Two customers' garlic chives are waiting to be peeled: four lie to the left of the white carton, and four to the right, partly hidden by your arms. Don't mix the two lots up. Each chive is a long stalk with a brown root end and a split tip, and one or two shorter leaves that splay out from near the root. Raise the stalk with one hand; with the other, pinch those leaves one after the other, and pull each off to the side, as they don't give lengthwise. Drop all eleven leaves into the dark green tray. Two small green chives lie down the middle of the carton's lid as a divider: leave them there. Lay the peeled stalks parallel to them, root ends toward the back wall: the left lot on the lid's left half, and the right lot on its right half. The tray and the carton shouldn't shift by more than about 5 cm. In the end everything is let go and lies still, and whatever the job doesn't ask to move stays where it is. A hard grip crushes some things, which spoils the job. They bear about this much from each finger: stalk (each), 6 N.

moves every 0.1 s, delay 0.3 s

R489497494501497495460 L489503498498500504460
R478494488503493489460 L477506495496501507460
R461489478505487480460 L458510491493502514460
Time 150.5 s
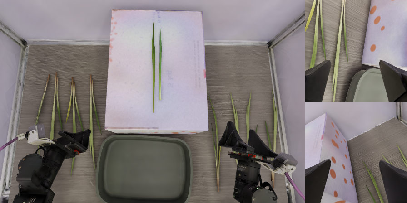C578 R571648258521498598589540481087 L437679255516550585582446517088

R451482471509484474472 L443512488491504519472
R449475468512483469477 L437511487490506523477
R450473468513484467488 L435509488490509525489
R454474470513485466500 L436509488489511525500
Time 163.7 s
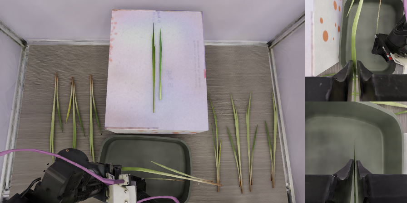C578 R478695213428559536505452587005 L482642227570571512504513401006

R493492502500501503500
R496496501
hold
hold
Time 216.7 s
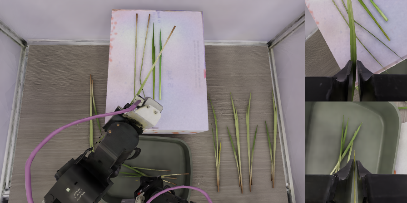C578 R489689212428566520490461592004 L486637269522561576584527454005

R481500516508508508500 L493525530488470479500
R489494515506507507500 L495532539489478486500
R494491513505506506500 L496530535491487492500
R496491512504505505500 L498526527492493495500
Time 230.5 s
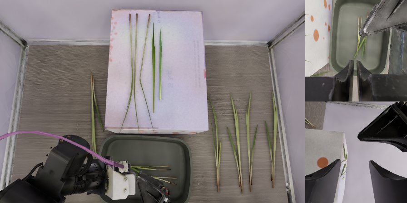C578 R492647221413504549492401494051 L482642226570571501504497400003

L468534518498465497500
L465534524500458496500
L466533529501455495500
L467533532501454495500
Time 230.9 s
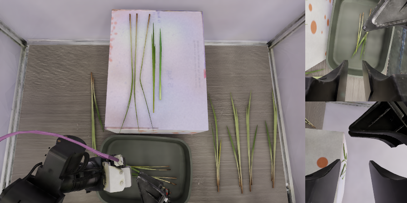C578 R492647221413504549492401493051 L475651227569571511524492403024

L467533533501453495500
L466533534501452495500
L465532533501452495500
L463532533501451495500
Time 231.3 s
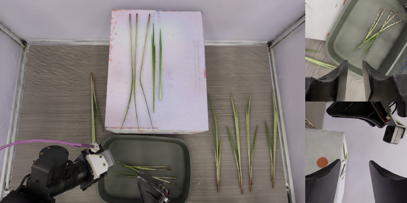C578 R492647221413504549492401493051 L466662232563571533556488418024

L461532533501450495500
L459533532502450495500
L458533532502450495500
L460529530503454496500
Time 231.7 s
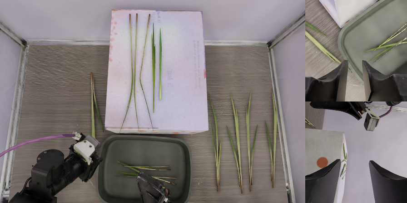C578 R492647221413504549492401493051 L455676238543572554587483453024

L462526529504457497500
L468522525504464498500
L472519520504470498500
L479510515504479499500
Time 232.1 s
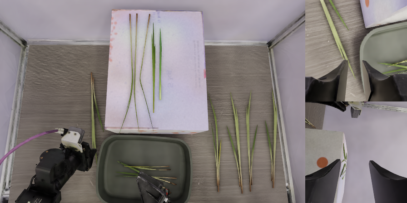C578 R492647221413504549492401493051 L447685243524573564597480486024

L484505511504485500500
L489502508504490501500
L491502505503492501500
L491503504503493501500
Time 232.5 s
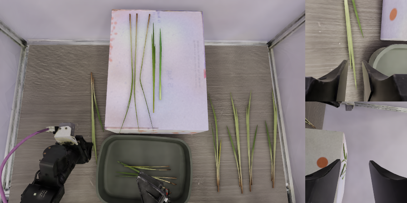C578 R492647221413504549492401493051 L442690247513573568598478505024

L492503503502494501500
L493503502502495501500
L495502502501497501500
L497501501
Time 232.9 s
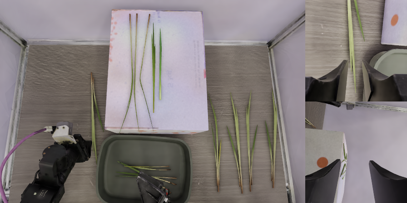C578 R492647221413504549492401493051 L441690248510571569597478509024

hold
hold
hold
hold
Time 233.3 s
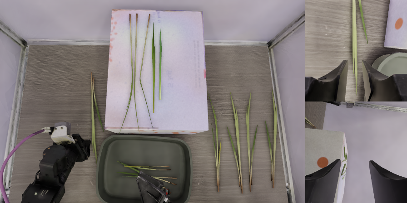C578 R492647221413504549492401494051 L440690249507570571597479511024

L505515501500500500500
L508526502
L510534503500499500500
L510522504
L511511510504500499500
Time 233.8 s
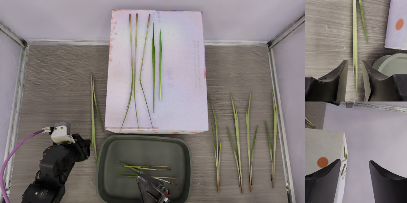C578 R492647221413504549492401494051 L439696248506572569597480513024

L510506513505500499500
L509509512504500499500
L509511508
L508508506
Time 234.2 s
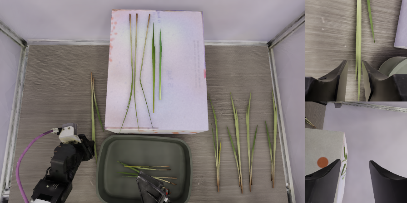C578 R492647221413504549492401494051 L441701249505572569597480514024

L508505507503501500500
L508505506
L507506505
L507507504
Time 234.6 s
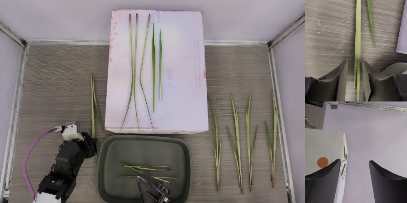C578 R492647221413504549492401494051 L442706250505572569597480514024

L507504503
L507502503
L506499502
L506499501
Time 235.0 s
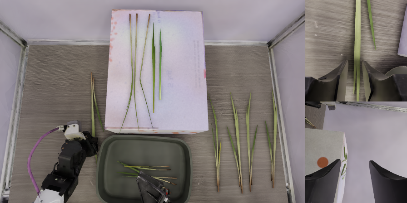C578 R492647221413504549492401494051 L442708251505571570597480514024

L505499500
L505500500
L504500500
L503500500
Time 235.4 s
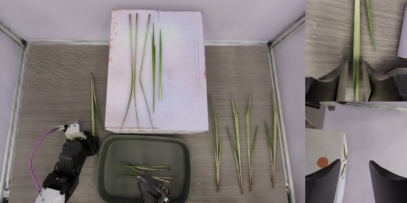C578 R492647221413504549492401494051 L443708252505571571597479514024

hold
hold
hold
hold
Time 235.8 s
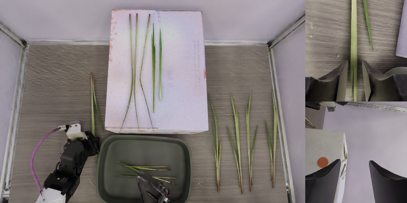C578 R492647221413504549492401494051 L444708252506571571597480513024

L500500500500500500482
L500500500500500500482
L500500500500500500487
hold
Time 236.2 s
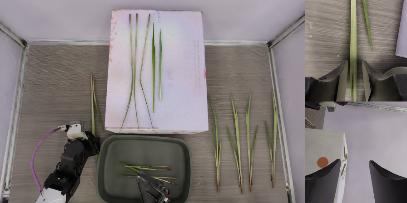C578 R492647221413504549492401494051 L444708252506571571597480513019

hold
hold
L500500500500500500507
hold
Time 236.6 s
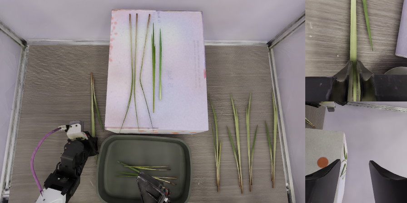C578 R492647221413504549492401494051 L444708252506571571597480513005

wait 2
L495486500502500500500
L490472500503500500500
R504501488 L482447500506500500500
R508502476 L477426500509502501500
R510503470 L481412497511507502500
R509506470 L490410490510513503500
R507509485499504497500 L501416480508519504500
R505513496498505496500 L506421474507523504500
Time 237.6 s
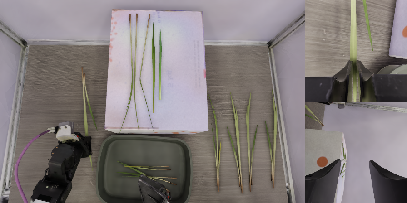C578 R494645214412501547495400492051 L438685253505560580597477511005

R503513502498504496500 L512424470507527505500
R502511502499503497500 L517424468507531506500
R501510501499502497500 L527432467506537508500
R500510500499501498500 L536442466504542509500
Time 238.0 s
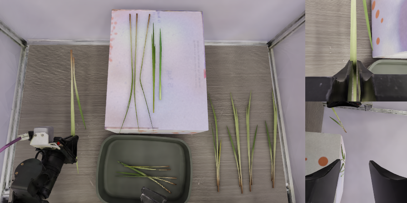C578 R495645211413502549494400492051 L438661250515550585597478495005

R499508499 L543464466501546511500
R499506499 L547482467498548513500
R498503499 L550498468495549514500
R498502500 L551505468495549515500
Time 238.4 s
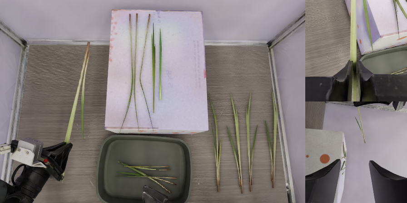C578 R496647211414503550492401493051 L447638243542545579590488459005

R498502500 L549506469495548514500
R499500499 L547505468497548514500
R500498499 L545500468498548512500
R500498499 L544500468498547512500
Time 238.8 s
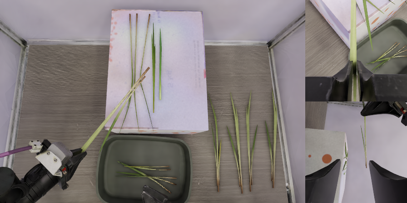C578 R495648211414505550491401494051 L462641238563558552566495425005

R500497500 L539501469497543511500
R500497500 L534501469496539509500
R499496503 L525500471496532507500
R498494506 L518499474496526504500
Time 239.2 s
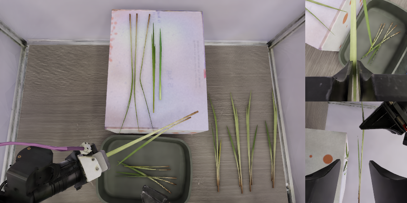C578 R495648211414505550491401494051 L474642234570566526535500406005

R497492512 L509497477497518502500
R495489517 L504495481497512499500
R493487519 L501493483497508498500
R491484518 L501492486497506497500
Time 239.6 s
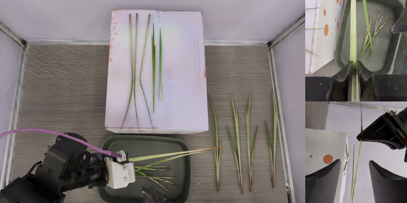C578 R495648212414505550490401494051 L482643231568573508511500401005

R491483514501498503500 L502491487498506496500
R492484512502498504500 L502492488498505496500
R492484509502498504500 L502493489498505497500
R493484508502498505500 L502494492498503497500
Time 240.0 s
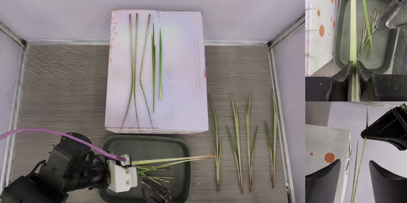C578 R495651218415509552487401496051 L481643229568574505508500400005

R494482506502498505500 L501495495
R495480504502499505500 L500498497
R496480503502499505500
R496480503502499505500
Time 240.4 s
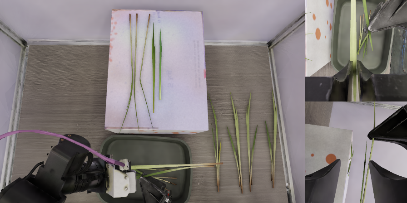C578 R494652220414509551487401496051 L482642227570572501504498400005

R496480503502499505500 L499501501
R496481503502499505500 L499501501
R497483503502500504500 L499501501
R498490502502500503500 L499501501
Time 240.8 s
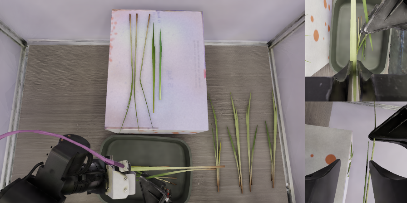C578 R494651220414508550488401496051 L482642226570571501504497400005

R499497501 L499501501
hold
hold
L499502501
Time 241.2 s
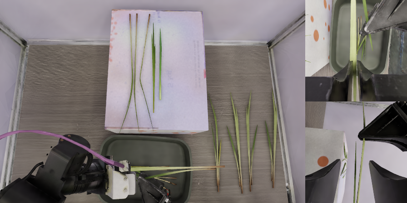C578 R493646221413504550492400494051 L482641226570571501504497400005

L500502502
L500501502
L500500502
L500500502
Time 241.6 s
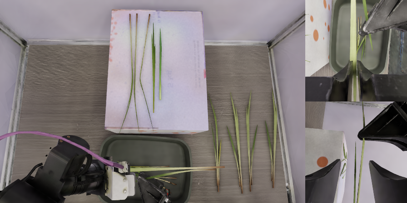C578 R493646221413503550493400494051 L482642226570571501504497400005

hold
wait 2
R501501501500500499460
R501501502499500499460
R501501502499500499465
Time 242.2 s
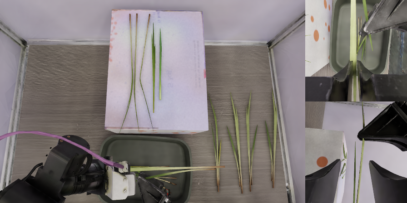C578 R493646221413503550492401493046 L482641226570571501504498400005

R500501500499500499492
hold
hold
R500503495499497498500
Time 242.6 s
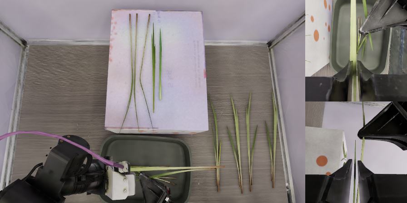C578 R493646221414503551492401493005 L482641226570571501504498400005

R500506491500494496500
R502520477495496496507
R503534464491497497500
R496550471479502497500 L499498511500494499500
R490560487468507497500 L498496521500488497500
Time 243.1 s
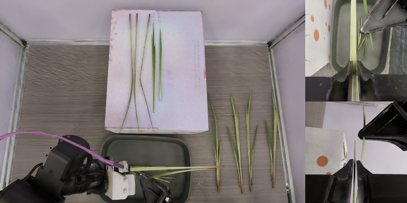C578 R493647221413505549491401493005 L482642226570571501504498400005

R487561508461513497500 L496491539501478495500
R484560514457516497500 L494488553502470493500
R482552512456516500500 L494488561502464493500
R482549510456515501500 L495487565503461493500
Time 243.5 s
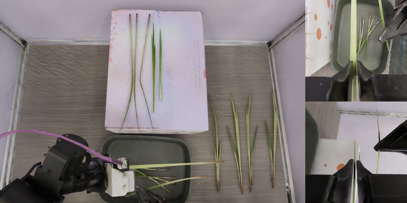C578 R489664212414522546486403520005 L481641232571570510516498401005

R483552509455515500500 L496488563503459494500
R483556506455514499500 L495489561503457496500
R483552502458512499500 L494489557503456497500
R484548499461510500500 L494489554504455498500
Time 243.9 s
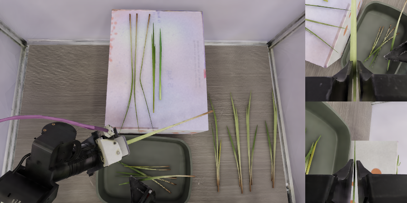C578 R483676216420538546490416553005 L479639246567568531545497411005

R488538496468507500500 L495491546504455498500
R490529495474506500500 L496493540504455498500
R494518494483503500500 L494495536504455499500
R496509494489502500500 L493495534505454499500
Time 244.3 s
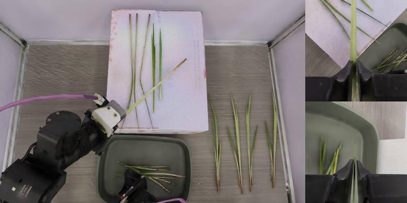C578 R478689218426555538497440580005 L477640260548569555577498436005

R499505495493501500500 L492502537503455500500
R499503496496501500500 L491510538500457501500
R499502497497501500500 L490520541496467502500
R500502498 L489528539493477502500
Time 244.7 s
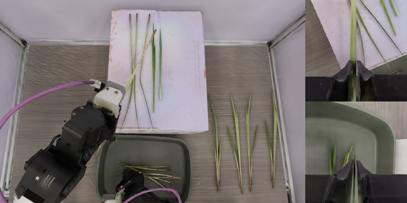C578 R476693217426559533499450587005 L477641271520568570597498474005

R500502499 L489526530493486503500
L488519522494491502500
L489507512497494502500
L492500504499496502500
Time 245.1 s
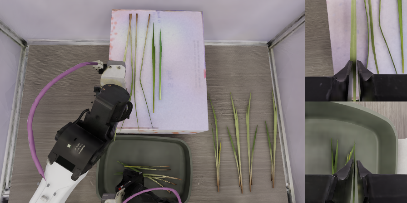C578 R476693217426559533500452588005 L477649284504573568600499495005

L494498499499497502500
L494499499500497502500
L495499500
L495500501
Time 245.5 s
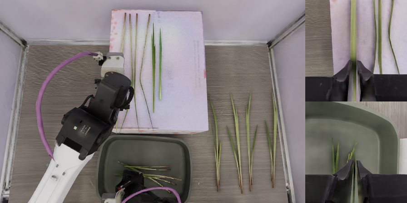C578 R476694217427560532500452588005 L476650286503574567600499498005

L495500500
L496500501
L498500501
hold
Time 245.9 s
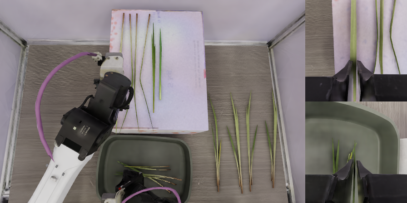C578 R476694217427560532500452588005 L475650285501574567600500499005

hold
hold
hold
R499498500500499500517 L501497500501501499514
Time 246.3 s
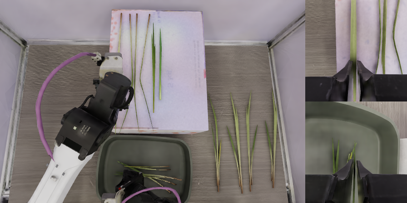C578 R476694217427560532500452588005 L475651286499574567600501500005

R499496500500499500517 L501494500501501499512
R499482500500499500514 L501482500505501499509
R500469500 L501469499508501500500
R520470504499506501500 L500459494511501500500
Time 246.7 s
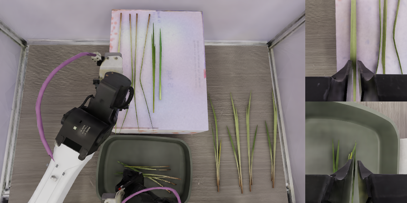C578 R476694217426560532500452588021 L475650286499574567600501500017

R540475507497512503500 L498451489513501500500
R566484512495519505500 L502461474511511502500
R583496514492525505500 L505466461509521503500
R591505514491528504500 L507473449507533504500
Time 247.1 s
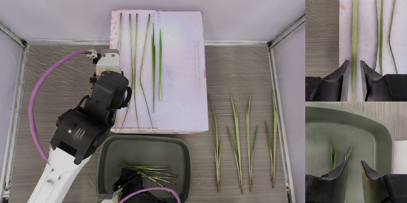C578 R479685218426558534505454588021 L474643286499569573600500502017

R590506514490530504500 L513475447507542503500
R588506513490530505500 L518481448506548503500
R589507512489530505500 L522486448505551504500
R589511510488529504500 L524489448505553504500
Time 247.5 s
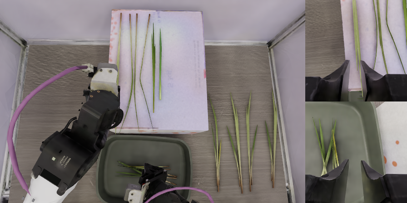C578 R501682224432556547527460587021 L472638273509567574599504483017

R588513507487528504500 L524492446505554504500
R585517506486526504500 L522494443504554504500
R582521505485525505500 L520494440503554505500
R578524507484525506500 L517496436502554505500
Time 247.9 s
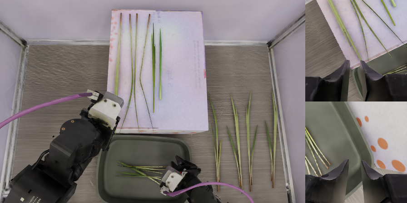C578 R527678232446554565558468575021 L475635259536567565583509445017

R573526509484524507500 L515500432501554506500
R568526514484525509500 L514500433500551505500
R563524521485525510500 L513499435500548504500
R559518530488526510500 L512496443500540502500
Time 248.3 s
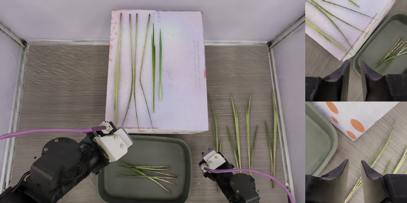C578 R559681240469559575584481550021 L478633243558569543547514413017

R556510538492527511500 L511494451501534500500
R550505539495526509500 L508494463501524499500
R545502538498524508500 L506494473500517497500
R535499530500519506500 L505493479500512496500
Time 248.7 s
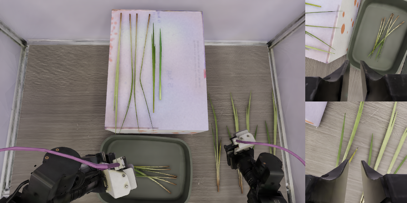C578 R577689247485570570596494527021 L480634232564573524519515403017

R529498524500516504500 L505492483500510496500
R518497514501511502500 L506491484500509496500
R510496509502506500500 L506491485501508495500
R504497503502504499500 L505493487500507496500
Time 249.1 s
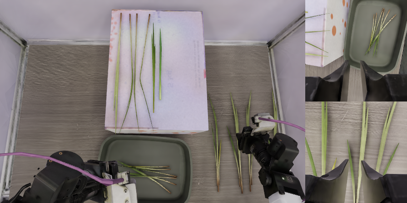C578 R589691257494572569600502507021 L480634229565574518510515402017

R503497502502502499500 L504496489500505497500
R503497502502502499500 L503500494499503498500
R504497502 L502503498
R503497502 L501505501
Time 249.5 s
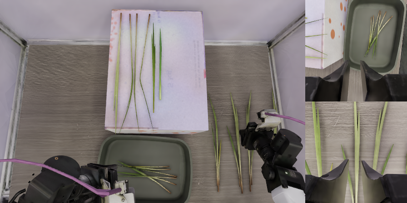C578 R591691258496573569600503503021 L481631226569571516505517402017

R502498501 L500505501
R501498500 L500505502
L500503502
L500502502
